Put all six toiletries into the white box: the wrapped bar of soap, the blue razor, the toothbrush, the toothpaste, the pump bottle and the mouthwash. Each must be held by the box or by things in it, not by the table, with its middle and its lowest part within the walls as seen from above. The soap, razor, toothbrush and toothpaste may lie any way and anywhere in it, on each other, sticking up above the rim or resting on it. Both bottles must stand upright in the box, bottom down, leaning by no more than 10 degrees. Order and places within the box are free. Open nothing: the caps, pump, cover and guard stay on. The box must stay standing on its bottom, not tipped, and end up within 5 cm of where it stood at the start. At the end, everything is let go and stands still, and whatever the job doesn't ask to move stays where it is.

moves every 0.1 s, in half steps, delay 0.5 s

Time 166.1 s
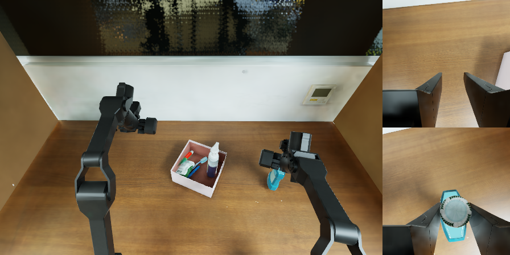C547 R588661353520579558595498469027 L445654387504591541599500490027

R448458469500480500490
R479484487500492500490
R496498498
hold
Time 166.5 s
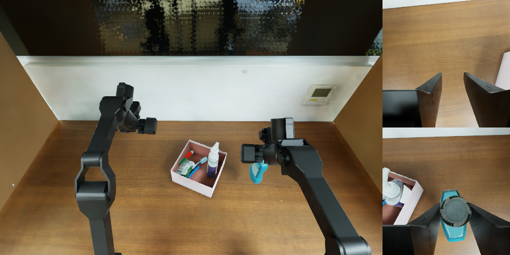C547 R563643350503579561600498497027 L445654387504591541599500490027

hold
hold
hold
hold
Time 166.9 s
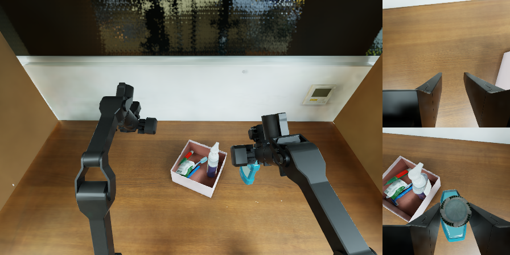C547 R554635345496579561600498509027 L445654387504591541599500490027

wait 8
R480500509500492500490
R425504526500472500490
R360512539500450500490
R318520536500438500490
R321522519500442500490
R376516506500460502490
R448506501502482502490
R490500501
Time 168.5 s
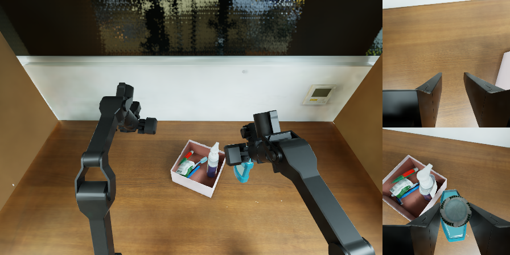C547 R544636349489579560598498521027 L445654387504591541599500490027

hold
hold
hold
hold
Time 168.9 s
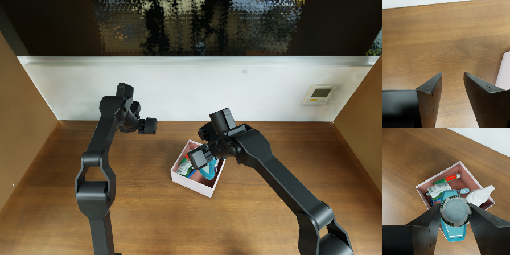C547 R514641352468580552585499553027 L445654387504591541599500490027

hold
R500510502
R496538508
R495576512
R497602514
R500606508
R502592500
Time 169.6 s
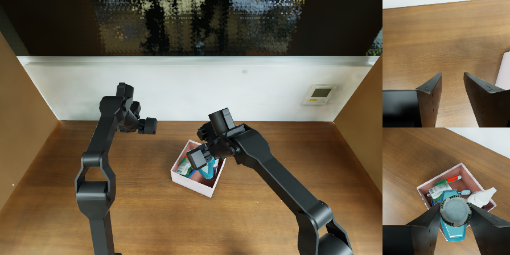C547 R514641353468579552584499554027 L445654387504591541599500490027

R504560498
R502524498
hold
hold
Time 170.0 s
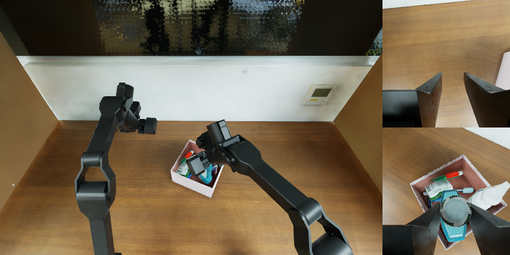C547 R513656355468579552584499553027 L445654387504591541599500490027

hold
hold
hold
R500504500
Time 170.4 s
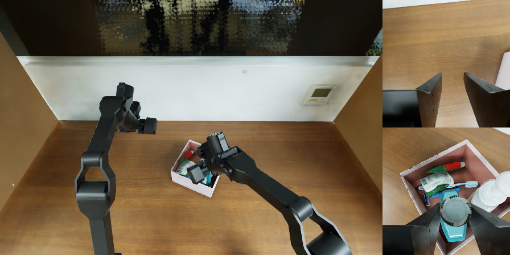C547 R514666354468579552585498553027 L445654387504591541599500490027

R500508500
R500510500498502500490
R500510500
R500502502500500500535
R500500500500500498535
R500498500500500498532
R502500500500500500511
hold
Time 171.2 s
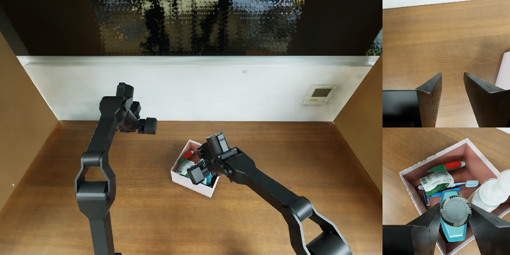C547 R514667354468579552585499553027 L445654387504591541599500490027

hold
R500504498
hold
hold
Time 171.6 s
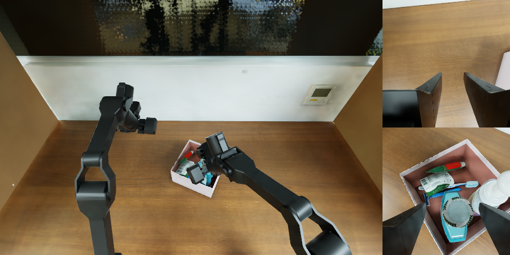C547 R514667354469579552585499553063 L445654387504591541599500490027

R504490496
R511458483
R524422465
R533398446
R537398438
R537416440
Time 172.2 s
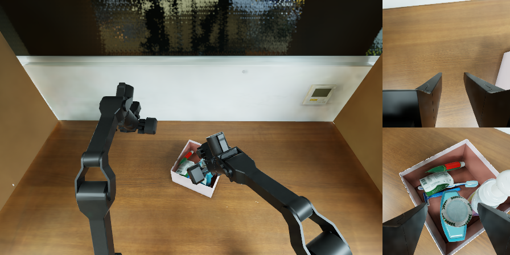C547 R514667354469579552585499553061 L445654387504591541599500490027

R526444457
R511476481
R502496496
hold
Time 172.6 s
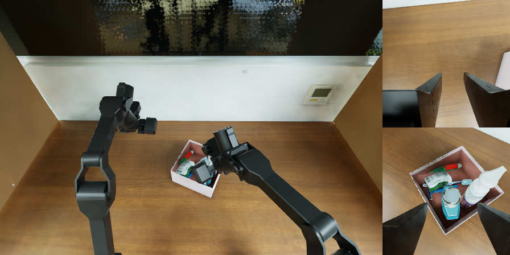C547 R519651347469579552585499553061 L445654387504591541599500490027

hold
hold
hold
hold
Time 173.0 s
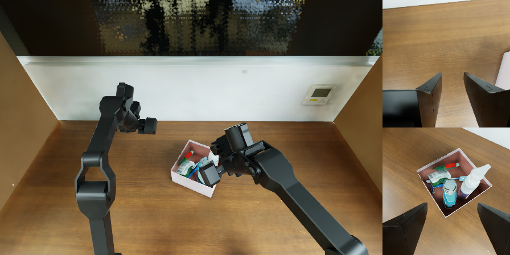C547 R523642340469579552585499553061 L445654387504591541599500490027

hold
hold
hold
hold
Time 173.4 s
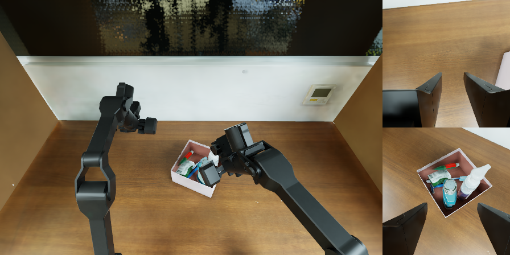C547 R523642340469579553585499553061 L445654387504591541599500490027

hold
hold
hold
hold
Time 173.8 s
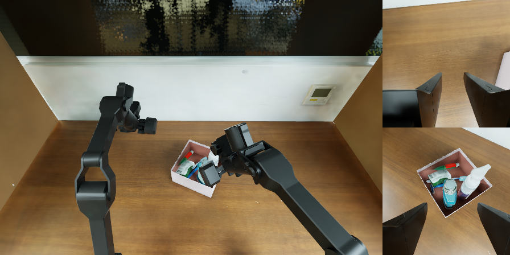C547 R523642340469579552585499553061 L445654387504591541599500490027

hold
hold
hold
hold
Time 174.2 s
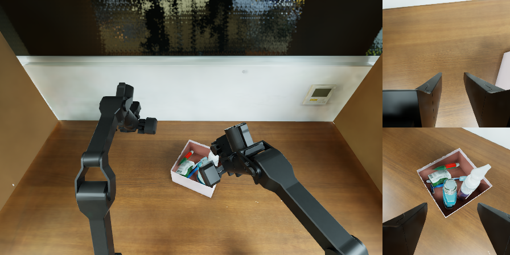C547 R523642340469579552585499553061 L445654387504591541599500490027

done
